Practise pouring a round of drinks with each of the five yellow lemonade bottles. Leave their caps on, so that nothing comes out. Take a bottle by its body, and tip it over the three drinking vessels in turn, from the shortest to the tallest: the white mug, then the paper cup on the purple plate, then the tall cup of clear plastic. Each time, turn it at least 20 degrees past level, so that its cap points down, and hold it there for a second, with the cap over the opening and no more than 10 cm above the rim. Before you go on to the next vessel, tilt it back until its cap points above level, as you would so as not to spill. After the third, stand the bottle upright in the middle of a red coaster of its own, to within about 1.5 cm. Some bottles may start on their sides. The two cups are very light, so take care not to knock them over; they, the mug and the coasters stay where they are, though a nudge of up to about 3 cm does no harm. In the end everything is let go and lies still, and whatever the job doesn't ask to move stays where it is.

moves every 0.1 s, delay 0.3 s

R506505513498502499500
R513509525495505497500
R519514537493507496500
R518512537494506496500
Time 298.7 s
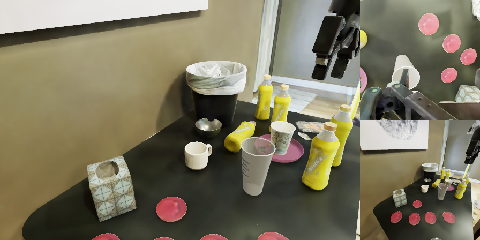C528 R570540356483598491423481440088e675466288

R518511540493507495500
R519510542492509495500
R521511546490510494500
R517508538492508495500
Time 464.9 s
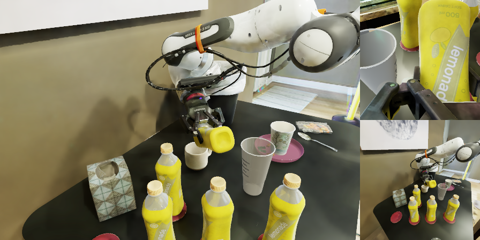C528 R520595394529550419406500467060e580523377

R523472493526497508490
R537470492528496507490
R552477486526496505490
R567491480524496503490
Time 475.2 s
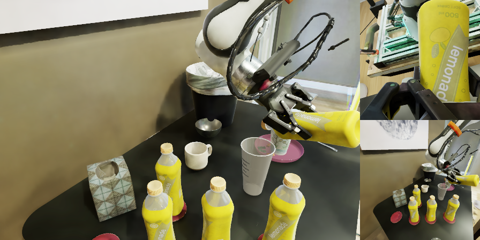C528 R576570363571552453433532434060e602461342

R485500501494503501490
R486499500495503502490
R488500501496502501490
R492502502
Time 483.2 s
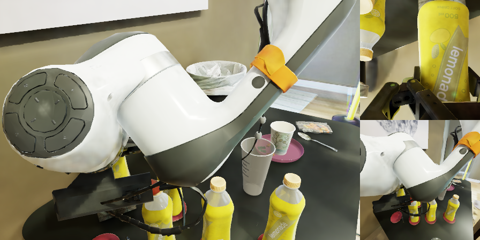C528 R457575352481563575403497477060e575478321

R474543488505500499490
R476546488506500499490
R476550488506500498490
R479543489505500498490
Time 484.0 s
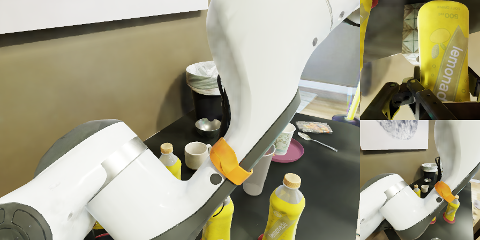C528 R448595346482558579403501477060e563497315

R488540495504499499490
R490535496503499499490
R492530497503500499490
R493526497
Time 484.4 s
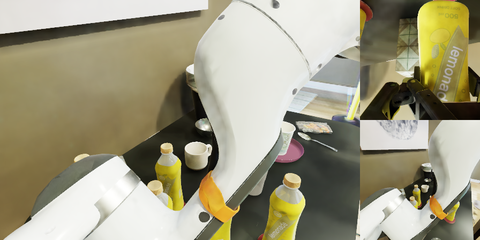C528 R446606344482557580403502477060e559507313

R494523497
R496520497
R497519497
R497519497
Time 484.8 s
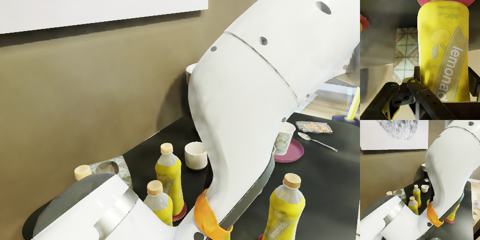C528 R444612344483557580403503477060e557513312

R498518497
R498519497
R498519497
R498517498
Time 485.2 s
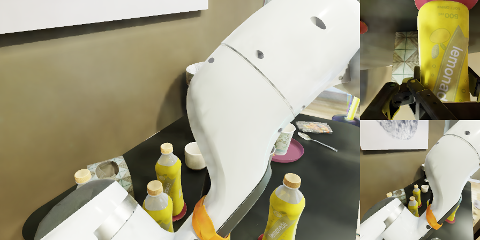C528 R444614344483557580403503477060e557516312

R498515498
R498513497
R498512497
R498512497
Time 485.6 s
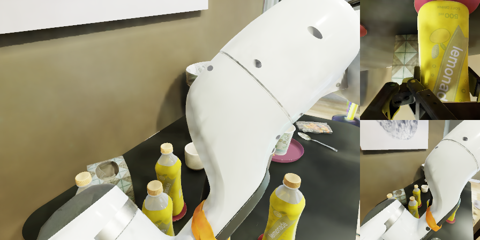C528 R444616344483557581403503477060e557517312

R499511497
R499508498
R499504500
R499502501
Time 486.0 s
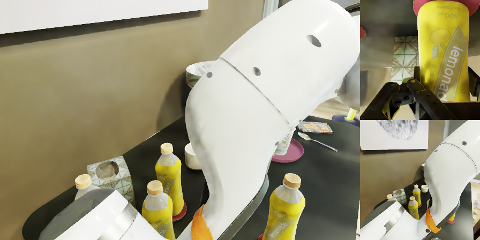C528 R444618344483556581403503477060e556519311

R499503501
R499503501
R499503501
R499502501499499500527
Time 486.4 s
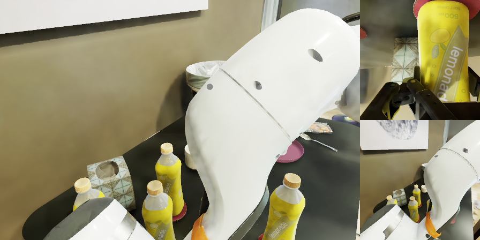C528 R444618343483554582403504478060e556521310

R499502500499499500527
R500502500499499500527
R500500498499499500521
R504488485499499500512
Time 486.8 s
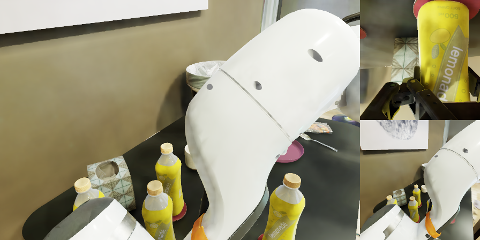C528 R444619343483554582403504477064e556521310

R507476471
R510463460
R515452453
R521445453
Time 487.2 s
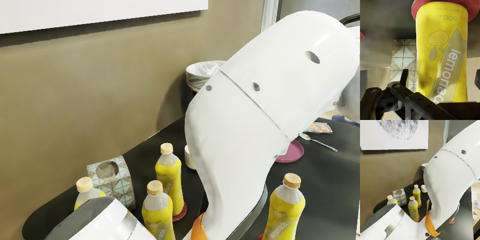C528 R443619343482555582403503476088e556521310

R527443456500503497500
R527457470499503496500
R526473483499503496500
R524487494499503496500
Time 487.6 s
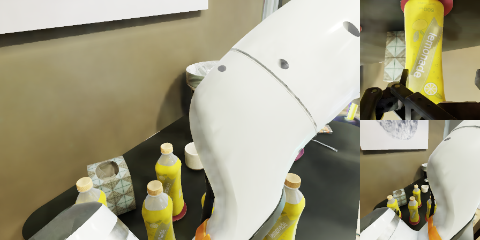C528 R441608331478554581403501474088e558516306

R523495499499503495500
R521497499499503496500
R520496498499503496500
R517495497499502497500
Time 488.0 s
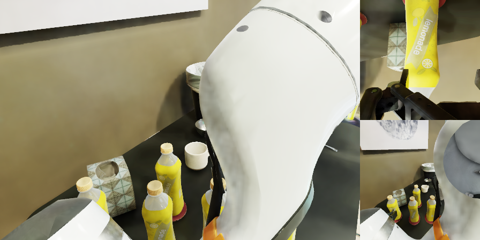C528 R442600325479554582403501474088e559510303

R514497497499501497500
R511500498
R507503499
R503504501
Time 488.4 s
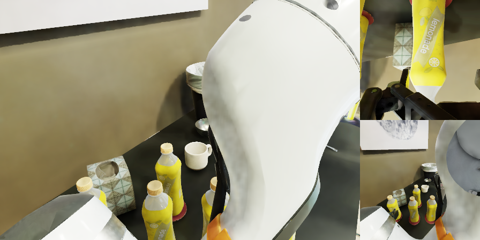C528 R445599325481555582403502477088e560508303

R500504502
R498503501
R496501500
R496501499
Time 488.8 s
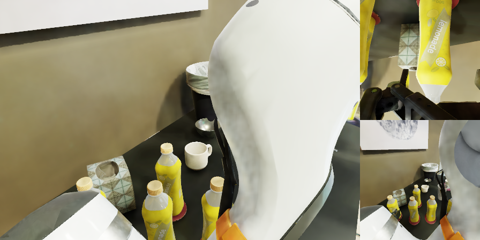C528 R448599325483555582403504477088e561505303

R496501499
R496500499
R496500499
R496500500
R496501500
R496501500
R497502500
R497502500
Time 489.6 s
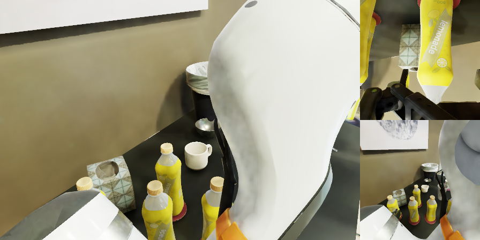C528 R448599325483555582403504477088e561505304

R498503500
R498503500
R498502500
R498501500
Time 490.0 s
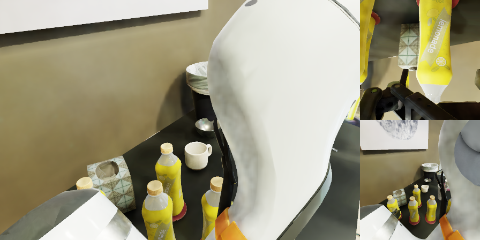C528 R448599325483555582403504477088e561506304

hold
hold
hold
hold
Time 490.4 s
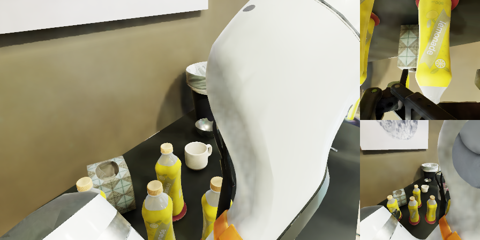C528 R448599325483555581403504477088e560506304

hold
hold
hold
hold
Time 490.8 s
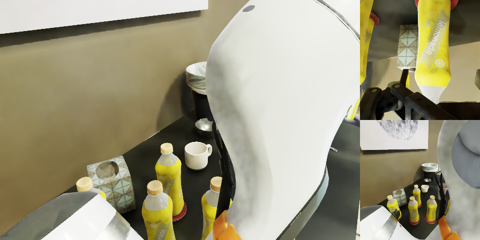C528 R447599325483555581403504477088e560506304

hold
hold
hold
hold
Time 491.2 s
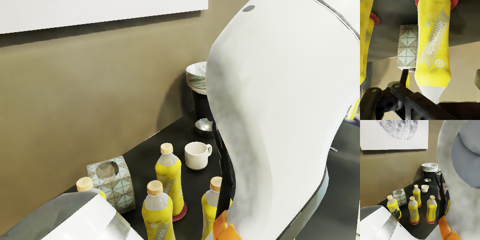C528 R447599325483555581403504477088e560506304

hold
hold
hold
hold
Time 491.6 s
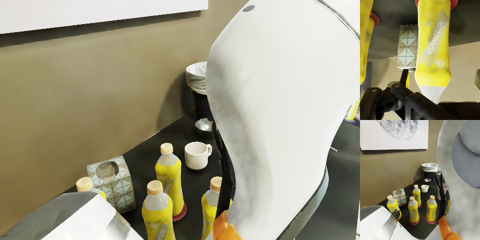C528 R447599325483555581403504477088e560506304

done
